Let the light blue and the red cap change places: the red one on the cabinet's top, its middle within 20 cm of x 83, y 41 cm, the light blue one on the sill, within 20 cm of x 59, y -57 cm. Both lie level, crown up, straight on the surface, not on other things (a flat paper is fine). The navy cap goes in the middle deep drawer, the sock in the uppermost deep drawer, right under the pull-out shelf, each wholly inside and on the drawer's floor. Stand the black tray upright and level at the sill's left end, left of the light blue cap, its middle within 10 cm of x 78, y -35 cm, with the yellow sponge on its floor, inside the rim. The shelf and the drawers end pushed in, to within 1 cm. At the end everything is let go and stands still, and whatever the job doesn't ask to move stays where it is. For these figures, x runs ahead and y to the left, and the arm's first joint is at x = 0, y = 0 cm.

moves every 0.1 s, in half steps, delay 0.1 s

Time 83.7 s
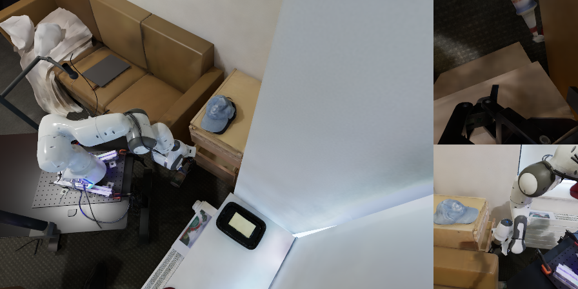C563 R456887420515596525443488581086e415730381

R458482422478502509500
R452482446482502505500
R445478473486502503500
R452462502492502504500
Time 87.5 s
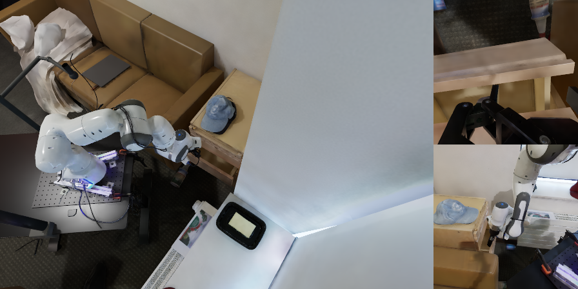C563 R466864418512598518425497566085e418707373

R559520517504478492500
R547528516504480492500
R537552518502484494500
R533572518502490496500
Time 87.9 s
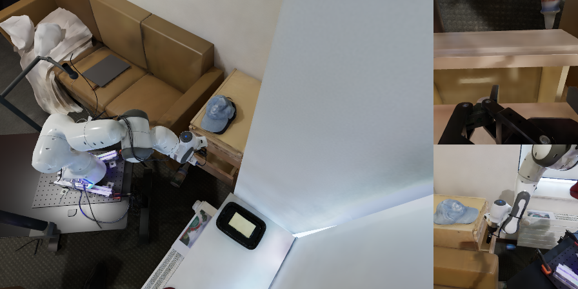C563 R475866419513597521417499556085e419715364

R529586513502494498500
R525590513
R518574501
R511556488500500500500
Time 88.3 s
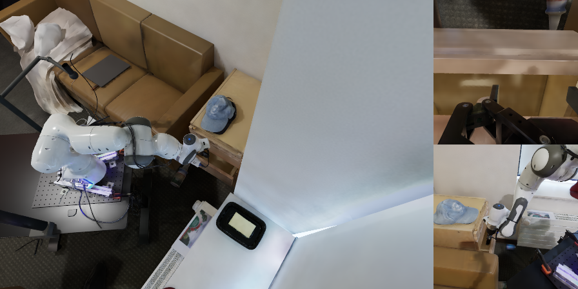C563 R477875419512597521416499554085e419724362

R494534462494500502500
R481518441490500506500
R481506445490500504500
R467506426486500507500
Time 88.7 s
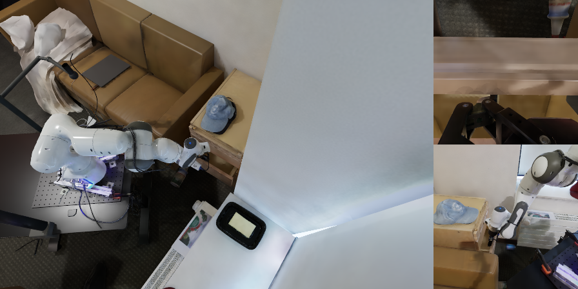C563 R477880415512597520416499555085e418729361

R452502410484500509500
R450500408483500511500
R443496397481500511500
R439494391479500513500e506444492
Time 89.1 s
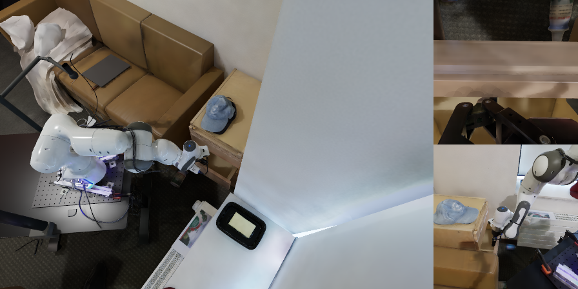C563 R474882407509598516416499555085e418727359

R443492401481500511500
R443490399481500513500
R441488397481500513500
R446486407483500511500
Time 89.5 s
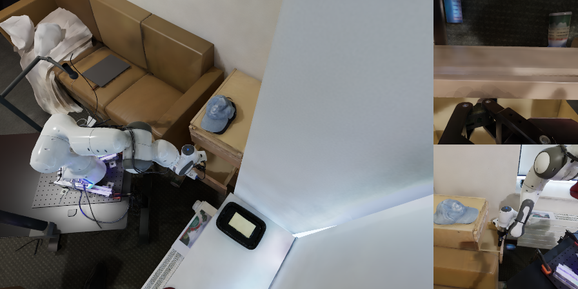C563 R468883394505600508416499555085e419723357

R445486401481500511500
R441486395481500513500
R450486416483500511500
R453484424486500509500
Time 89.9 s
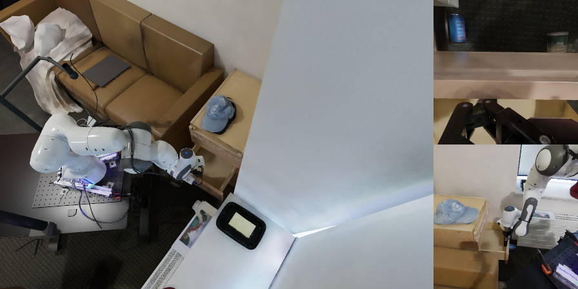C563 R462883383500600502416499555085e419720356

R457484430488498507500
R459484434490498506500
R459484434492498504500
R461484438494500504500
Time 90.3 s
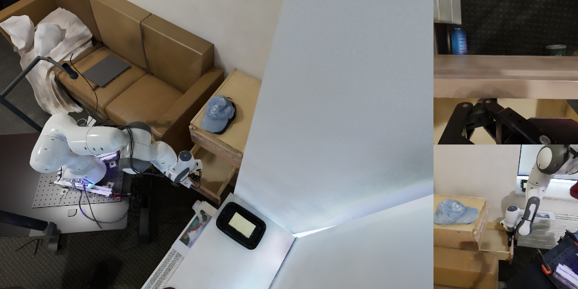C563 R458883376498600498416499555085e419718354

R463484440
R470482455
R478482467
R490478490
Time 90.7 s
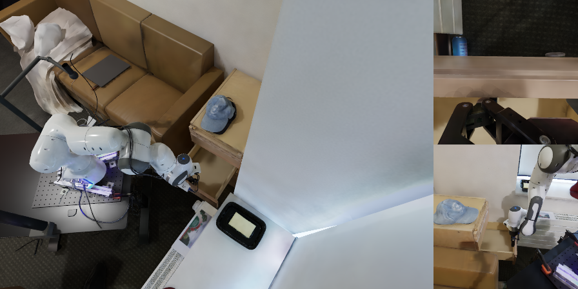C563 R456883372497600498416499555085e419717353

R500474504
R505464514
R511456527
R507428524
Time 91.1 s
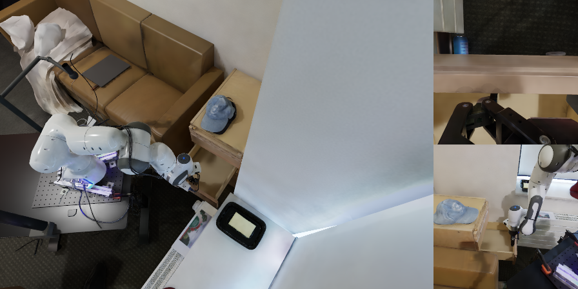C563 R457882373497600497416499555085e419716353

R501404516
R494376506
R488354499
R482356497
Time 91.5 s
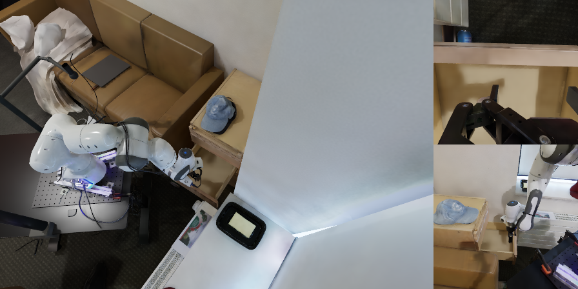C563 R461870377498600497416500554085e418705353

R476362497
R472388497
R470412497
R470442499
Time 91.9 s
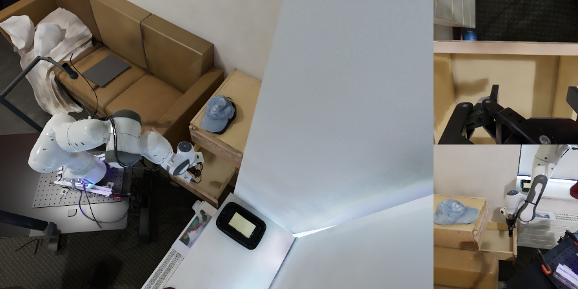C563 R462854377499600496416501554085e416692351

R472464499
R476480499
R480486499
R484486499
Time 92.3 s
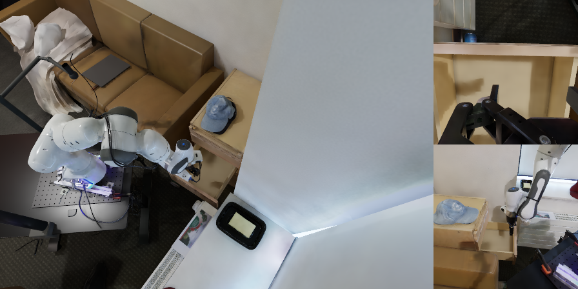C563 R460851376498600496416500554085e415688350

R488486499
R494488500
R498492500
hold
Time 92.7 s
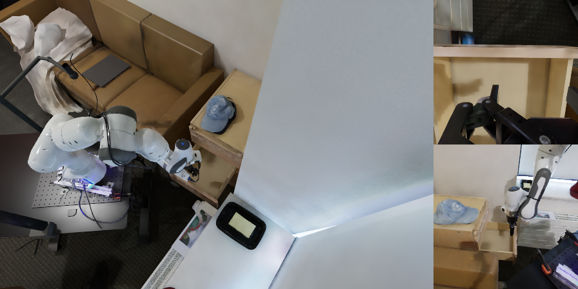C563 R458850376497600496416499555085e414686350

hold
hold
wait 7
R488490497490494500500
R474476493478488497500
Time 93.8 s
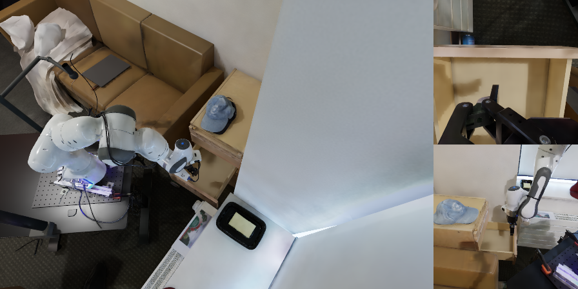C563 R458849376496600496416499555085e414685351

R464462490468482497500
R463448488460480494500
R469440487462482492500
R477440485468484491500
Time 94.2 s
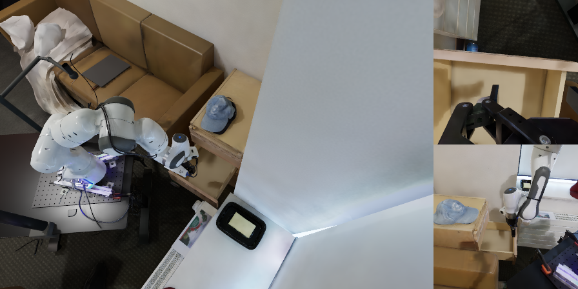C563 R453847376497599484412505547085e412682360

R481432475469484485500
R484426467465482478500
R489426467465482476500
R497426476467482474500
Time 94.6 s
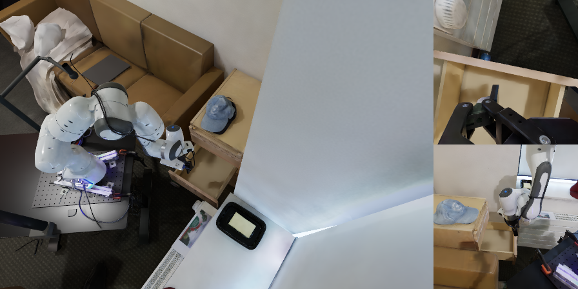C563 R450839373506594466408518535085e407674372

R509430486473482473500
R515434489477482471500
R526432491480478465500
R534428496480476461500
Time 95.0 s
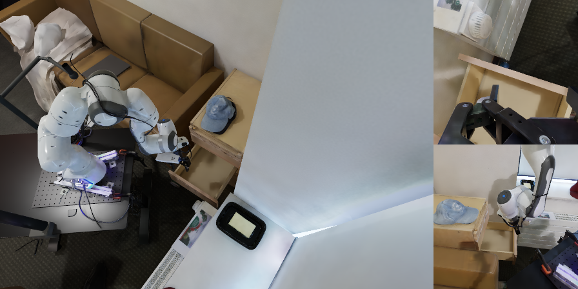C563 R451832372519588456408531524085e402669380

R536432502482478463500
R534438510485480467500
R537444520492480466500
R541444524498476464500
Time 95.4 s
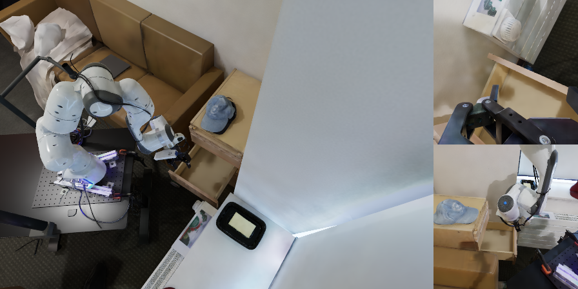C563 R457824372538579451412547509085e397666386

R546444534500474460500
R550442542502472458500
R544448546504474462500
R536454548505476468500
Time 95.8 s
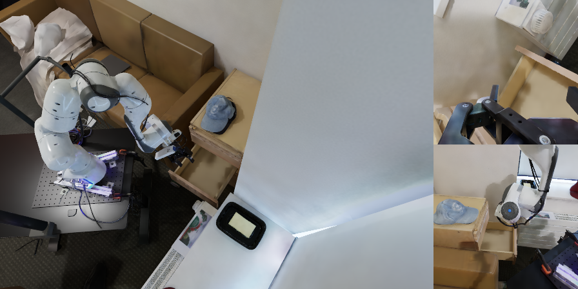C563 R464818376557569455422563497085e394664389

R532458554509474470500
R533458562513472471500
R534456584518468467500
R533456602522464465500e475492527
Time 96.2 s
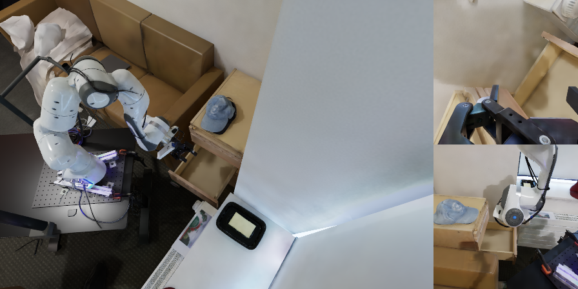C563 R471812385574558467435575488085e391663393

R523460605521468471500
R513468599519472475500
R506474582517474481491
R503480570519476485491
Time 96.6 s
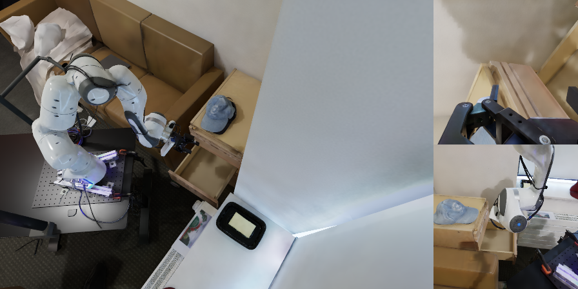C563 R475807399586549483449585485084e389663396

R502482580525470485471
R502482594529462483479
R499482604531460483464
R495484606531460485474
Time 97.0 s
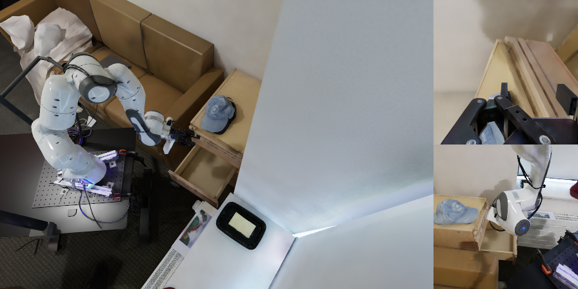C563 R477803412591541502460591487054e388663397

R492492590526468491477
R491498574520474493487
R490506548514484497494e493512522
R489510530510488500500e493510520
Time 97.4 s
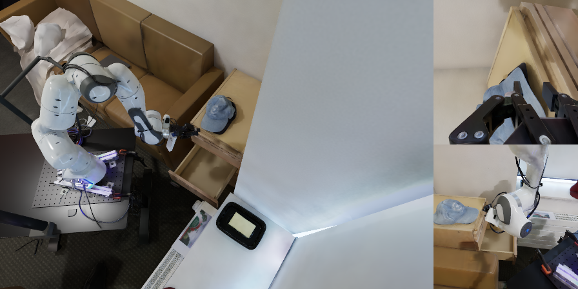C563 R477800422592535516466594491031e388664398

R489512518508492502500
R494512510506492502500
R496510506504494502500
R496510504504494502500
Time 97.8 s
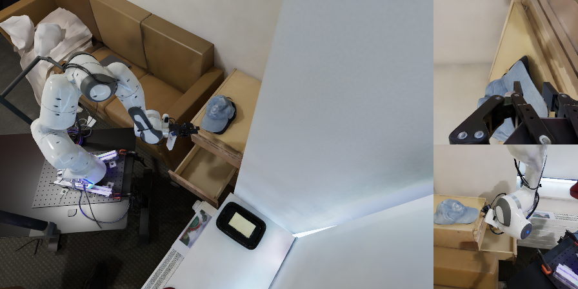C563 R476800424592534519467594492031e388664399

R496510504504496502500
R496508504
R498504504
R500502502
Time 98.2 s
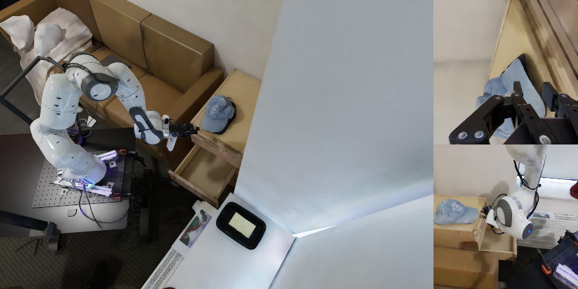C563 R476802424592534521466594493031e387665400

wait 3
R522510507
R541522512
R557530517
R565536519
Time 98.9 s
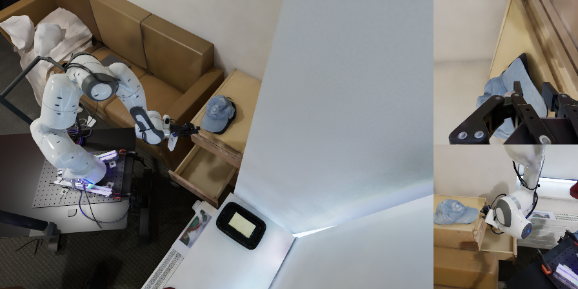C563 R479802426592533522468594493031e388667401

R561536517e523546519
R559532513e517540519
R553524512
R547518516
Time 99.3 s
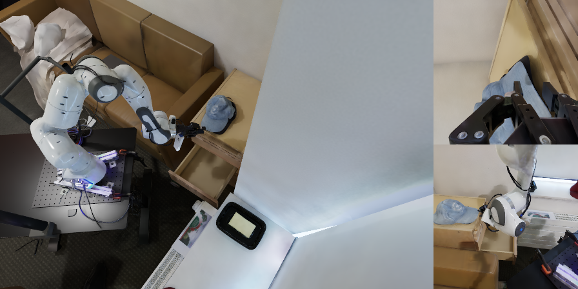C563 R487805427592533521468594493031e391672403

R539516516
R531514513
R526512511e499518518
R520512509e495516520
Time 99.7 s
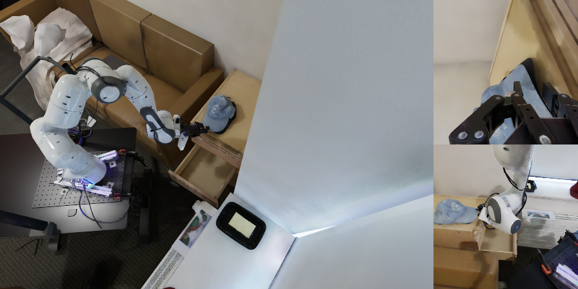C563 R491806428592533521468594493031e392674404

R514510509500498504490
R510508510500498504491
R508508508500500504484
R508506504500500504492
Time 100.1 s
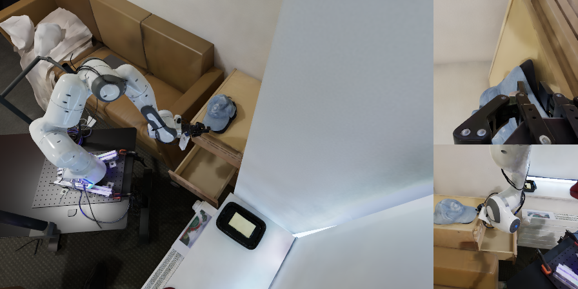C563 R492806429592533522468594493021e391675406

R508504504500500504488e489506516
R506500504500500502495e487504517
R506490506500500502494
R502484508
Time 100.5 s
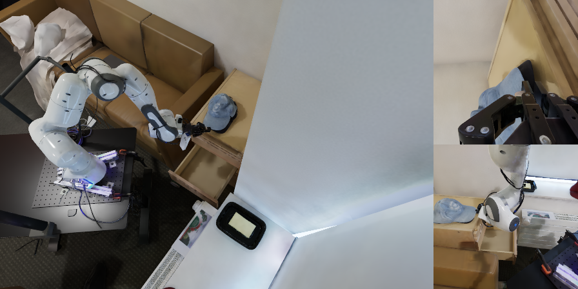C563 R493806429591534522467594493008e390675407

R506470506
R506456504
R510432506e472454489
R512412509e467442482
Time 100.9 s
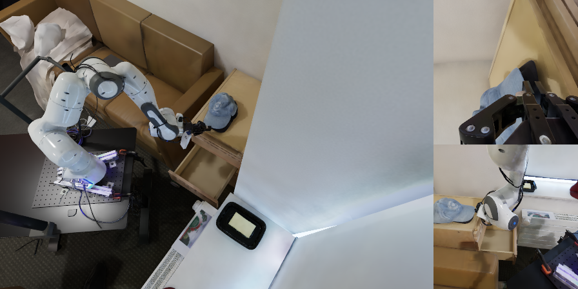C563 R494804430591534522467594492007e389674408

R515390515500502502494
R515376517500502502494
R515366515500500502495
R514358511
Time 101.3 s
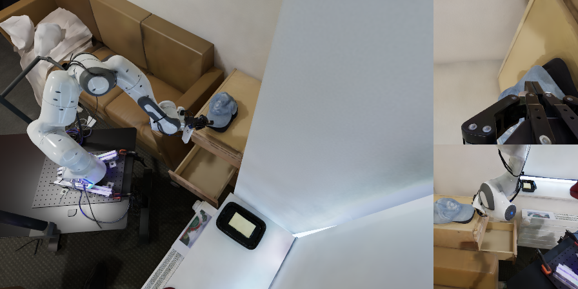C563 R499788433591534522466594494001e384666404

R504360502
R496364498
R484380493
R472394489
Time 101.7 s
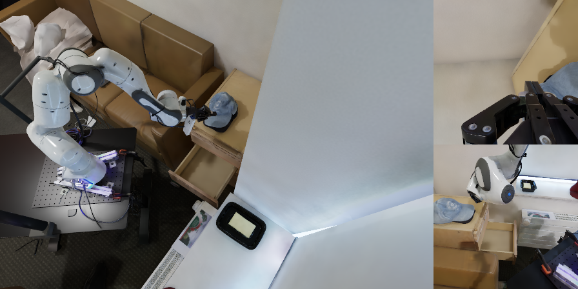C563 R502768434591534522466594494001e379656398

R469430487
R471460487
R473482487
R476494489
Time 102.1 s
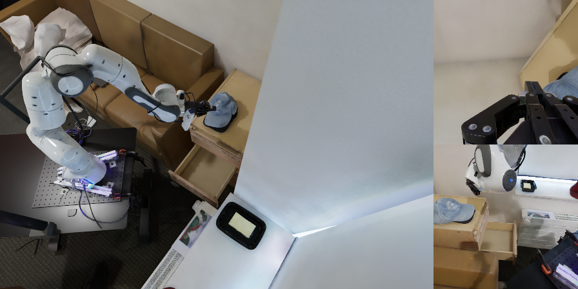C563 R501760434591534523466594494001e375651394

R480496491
R482494493
R486490493
R490490496
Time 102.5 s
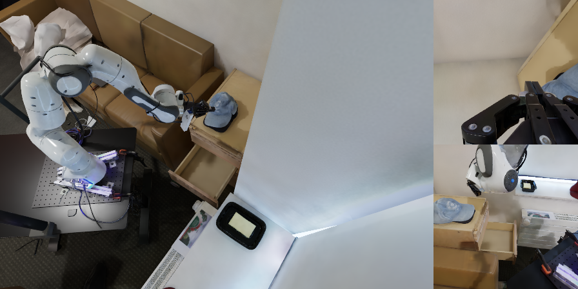C563 R499761433591535523466594493001e374650393

R494492496
R498496498
hold
hold
